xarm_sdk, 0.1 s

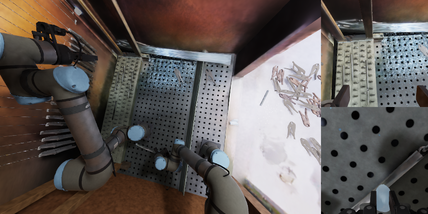R -167 126 131, -13 15 -98, -76 -64 0, 20. L 378 549 713, 48 1 -88, 2 -100 0, 88. Camera 187 60 1160, 8 15 -99, 26 -96 -13
right.set_servo_cartesian([-167.4, 126.2, 131.1, 179.9, 11.7, -49.9])
right.set_gripper_position(197)
left.set_servo_cartesian([378.2, 548.6, 712.9, 180.0, -28.9, 1.1])
left.set_gripper_position(850)

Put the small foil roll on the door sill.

right.set_servo_cartesian([-102.2, 96.9, 138.9, 180.1, 12.1, -52.4])
right.set_gripper_position(0)
